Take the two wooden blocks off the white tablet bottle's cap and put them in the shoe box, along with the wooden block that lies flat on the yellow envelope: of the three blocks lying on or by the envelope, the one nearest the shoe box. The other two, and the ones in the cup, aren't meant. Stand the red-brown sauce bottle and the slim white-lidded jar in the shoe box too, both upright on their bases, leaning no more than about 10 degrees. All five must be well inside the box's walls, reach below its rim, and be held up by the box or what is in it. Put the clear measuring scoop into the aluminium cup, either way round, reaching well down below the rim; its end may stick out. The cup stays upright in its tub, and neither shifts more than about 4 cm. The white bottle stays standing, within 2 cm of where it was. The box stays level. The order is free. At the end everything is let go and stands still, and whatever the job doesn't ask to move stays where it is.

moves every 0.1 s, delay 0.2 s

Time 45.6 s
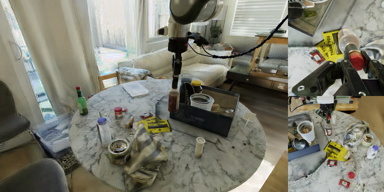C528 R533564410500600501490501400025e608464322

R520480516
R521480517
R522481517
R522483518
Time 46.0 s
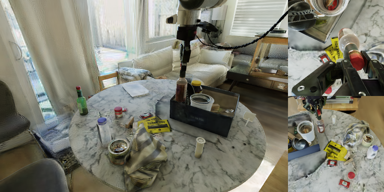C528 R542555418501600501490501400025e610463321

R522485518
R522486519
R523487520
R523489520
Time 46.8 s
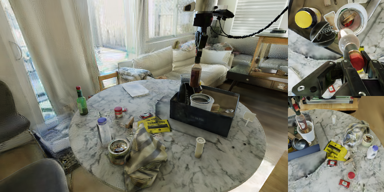C528 R562545435500600501490501400025e612464326

R525496521
R525497521
R524499521
R524501521
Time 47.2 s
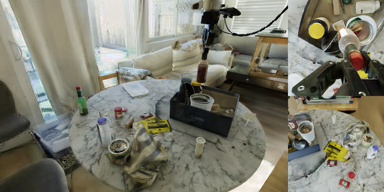C528 R573543444500600501490501400025e612465331

R524504521
R523507520
R520511520
R519514519
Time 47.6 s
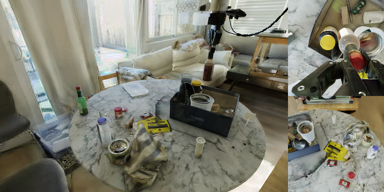C528 R584545453501600500490500400025e612467337

R517520516
R514523513
R508527508
R504530505
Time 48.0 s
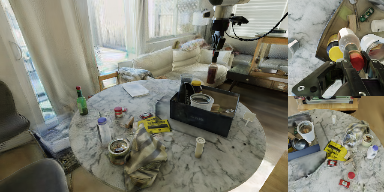C528 R592553461501600500490500400025e613470343

R501531501
R500531501
R499531500
R499531500
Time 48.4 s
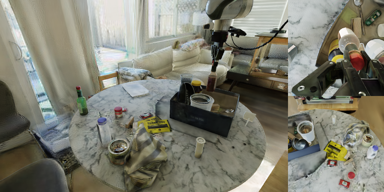C528 R594567462501600500490500400025e612472347

R499531500
R499527500
R499516500
R499512500
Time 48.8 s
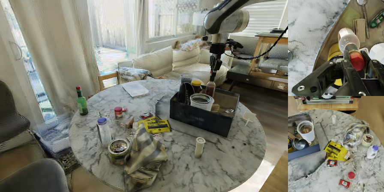C528 R594581462501600500490500400025e611474351

R498511500
R499514500
R499511501
R499504500
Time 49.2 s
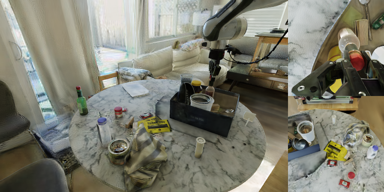C528 R594588462501600500490500400025e611476353

R499503500
R499505500
R499507500
R499506500
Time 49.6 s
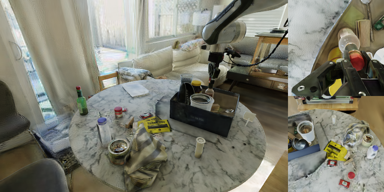C528 R594591462501600500490500400025e610477354

R499505500
R499502500
hold
hold
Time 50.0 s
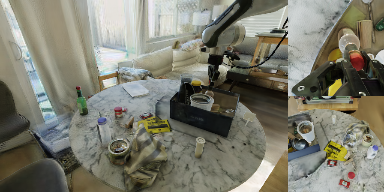C528 R594594462501600500490500400025e610478355

hold
hold
hold
hold
R500500500500500500520
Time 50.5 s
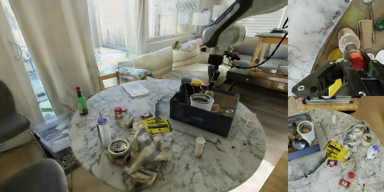C528 R594594462500600500491500400025e610478355

R500500500500500500520
R500500500500500500520
R501499500500500500512
R501486500
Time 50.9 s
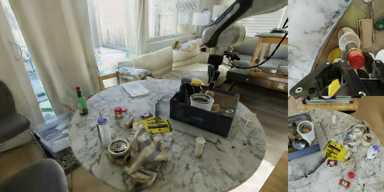C528 R593594462500600500491500400037e610477355

R500473499
R495471487
R491479477499501500500
R488493470
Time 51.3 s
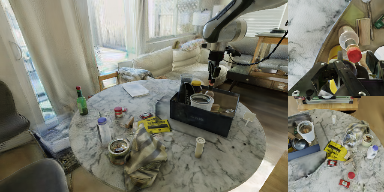C528 R593587462500600501491501400045e611475352

R488497469500502499500
R489501468
R488502469501502499500
R488502469
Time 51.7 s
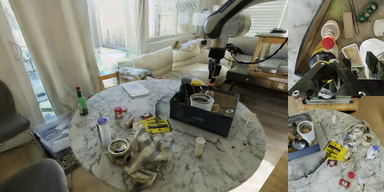C528 R588583450500600500489500401045e612470343

R488503469
R488504469500502500505
R489505470500502500505
R488505469500502500505
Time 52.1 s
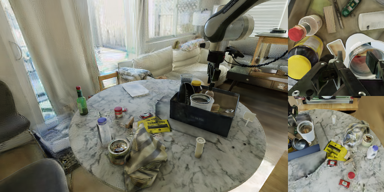C528 R582584437500600500487500401046e612466334

R487505469
R487505469501502500500
R488506470
R487507469500502500500
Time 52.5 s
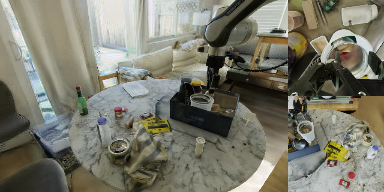C528 R577587424500600500484500401051e613464326

R487506470
R487506470500502500500
R488506469
R488507469
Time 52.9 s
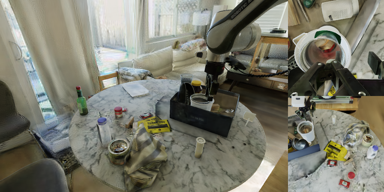C528 R572589411500600500482500402051e615462319

R487507470501502500500
R487507470501502500505
R487508469500502500505
R487507470
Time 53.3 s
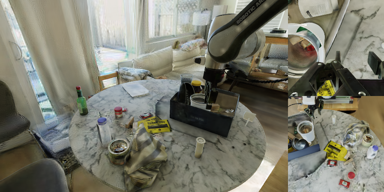C528 R566592398500600500480500402052e616462312

R487507471500502500500
R487507470
R487508470
R492504482500501500500
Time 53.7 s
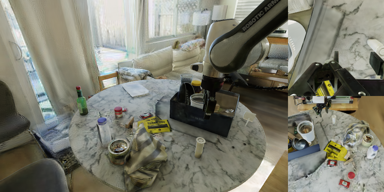C528 R561596385500600500478500402057e617461307

R494504486
R494504485500502500500
R491505480
R494502488
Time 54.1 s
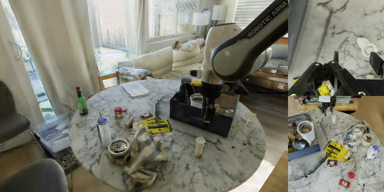C528 R558598377500600500477500403057e617462305

R497501492
R497502492
R496503490
R496502492
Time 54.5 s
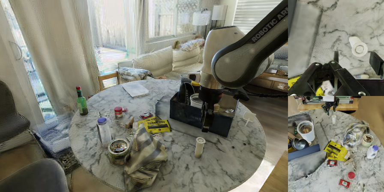C528 R556599372500600500476500403057e617462303

R497501494500501500500
R496501493
R497501493
R498501495
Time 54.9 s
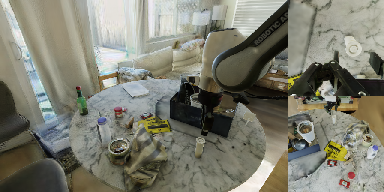C528 R554600369500600500475500403057e617462302

R499500498
hold
hold
hold
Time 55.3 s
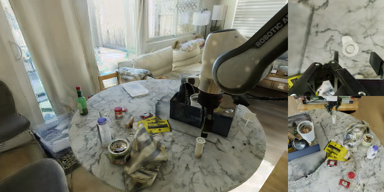C528 R554601367500600500475500403057e617462303

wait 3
R499510500
R498520501
R498518501
R499514502
R500511502501500500500
R500515501
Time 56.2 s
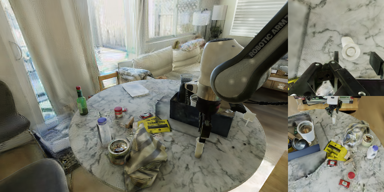C528 R553607367500600500475500403057e613462308

R500515502
R500507501
R500505501
R500506501
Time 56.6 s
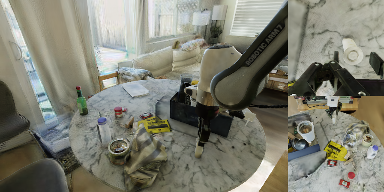C528 R553612367500600500475500403057e610462312

R500509501
R500509501
R500508501
R500505501
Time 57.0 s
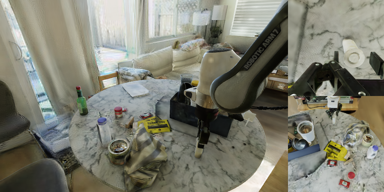C528 R553614367500600500475500403057e609463315

R500502501
hold
hold
hold
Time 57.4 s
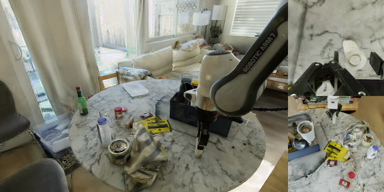C528 R553616367500600501475500403057e607463317

hold
R501500500500500500460
R501500500500500500460
R500500500500500500460
R500500500500500500460
R500500500500500500465
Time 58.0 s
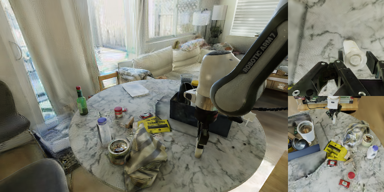C528 R553616368500600501475501403039e607463317

R500500500500500500465
R501487500500501500465
R501473501
R503455503500502500490
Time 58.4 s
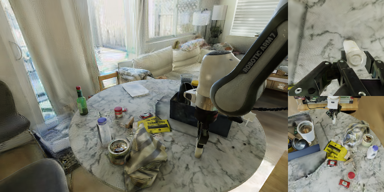C528 R553615368500600501475501403035e609463315

R504448504499504500490
R510448511499504500490
R515452516499504501490
R518465520499503501490
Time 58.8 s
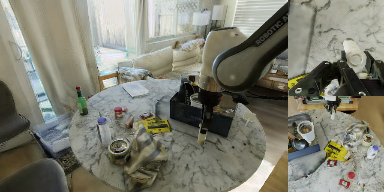C528 R554597370500600501470501405035e619462300

R519473521499502500490
R518482523500502499490
R519484524500502500490
R520489524500502500490
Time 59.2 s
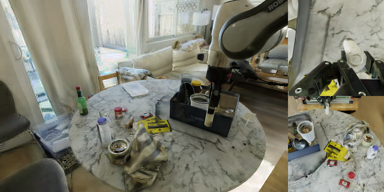C528 R562582378500600501465500406035e625463292

R521491524500502500490
R521495526500503500490
R521498526
R521501527499502500490
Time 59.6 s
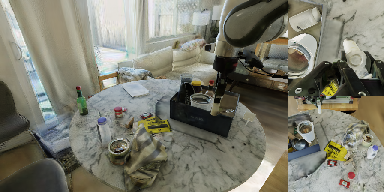C528 R571578388500600501462501408035e625463293

R521502527500502500490
R521504527500502500490
R521506527500502500490
R520508527500502500490
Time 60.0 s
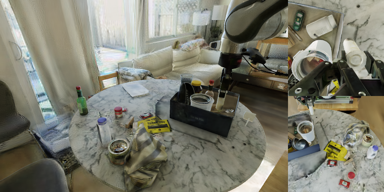C528 R580578399500600501458501409035e623462300

R520509527500503500490
R520511526
R520511526500502500490
R519513526500503501490
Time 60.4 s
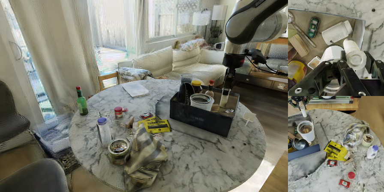C528 R589581410500600500454500411035e621461308

R519514526
R519516525500502500490
R518517524500503500490
R517518523
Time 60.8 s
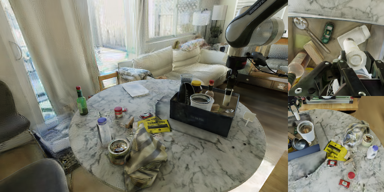C528 R598587420500600500451500413035e619462319

R517519523501502501490
R516521523501503501490
R515523522500503500490
R514525520
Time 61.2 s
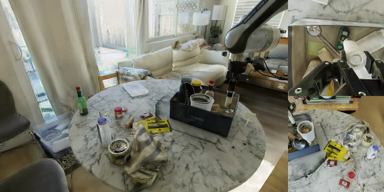C528 R606594429500600501448500415035e617465330

R511524517500502500490
R507517511
R503514506
R502513505501501501490
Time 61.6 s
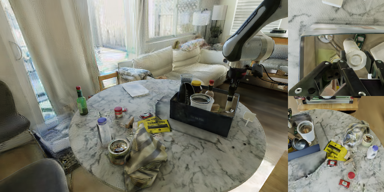C528 R611604436500600500445500417035e615469341

R503516505
R502514505
R500507503500501500490
R500505502
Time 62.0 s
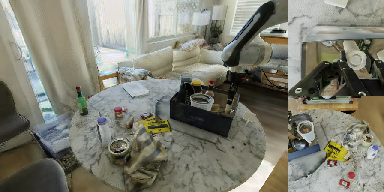C528 R613610437500600501444500417035e615471345

R500506501
R500509502
R500509502
R500508502
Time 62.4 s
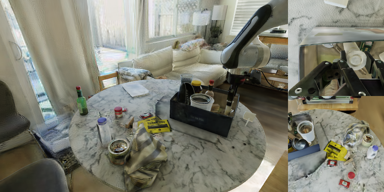C528 R613612438500600500443500418035e614472347

R500505502
R499503502
hold
hold
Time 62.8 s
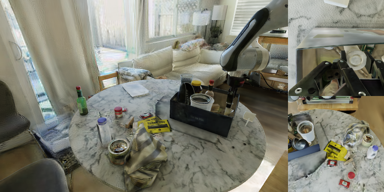C528 R613615438500600500443500418035e614473349

hold
hold
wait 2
R500500500500500500515
R500500500500500500515
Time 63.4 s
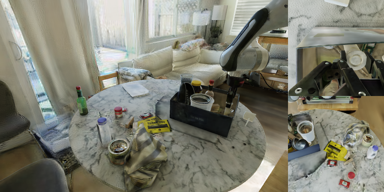C528 R613615438500600500443500418035e614473349

R500500500500500500515
R500499500500500500509
R500486500
R500473499
